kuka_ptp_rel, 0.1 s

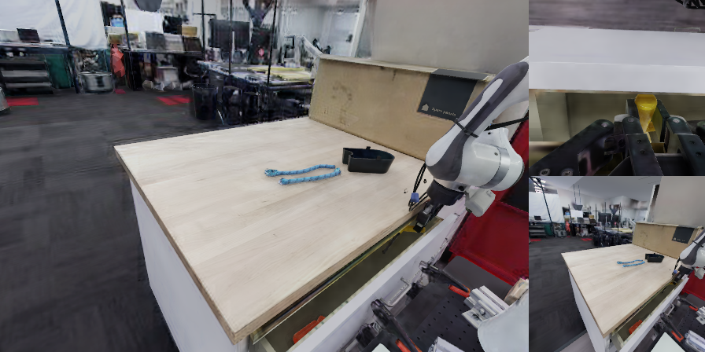R joints -56 13 16 -161 7 178 -51, 300 -236 -81, 10 1 -99, -3 100 1, 20. Camera 108 563 397, 68 -55 -48, -59 -80 9

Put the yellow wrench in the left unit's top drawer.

PTP_REL {A1 0.49, A2 0.61, A3 -0.37, A4 0.20, A5 0.05, A6 0.39, A7 0.03}
GRIP(0.0)
